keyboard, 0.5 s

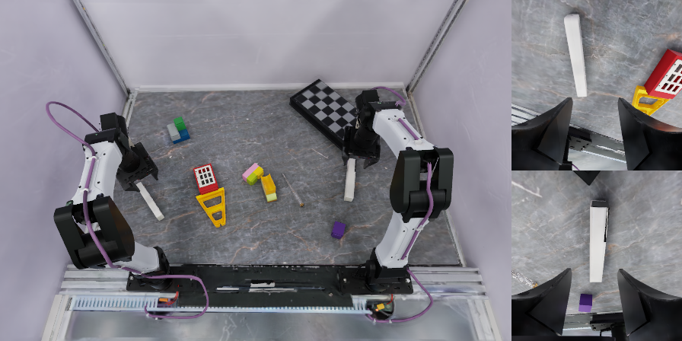R 296 861 509, 3 99 16, 98 0 -18, 57. L -356 823 429, -8 97 22, 82 -6 57, 56. Camera 953, -2 87 49, 100 3 0

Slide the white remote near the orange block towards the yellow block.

R> s1 x1 L> a5 f22 s4 k2 q1 x1
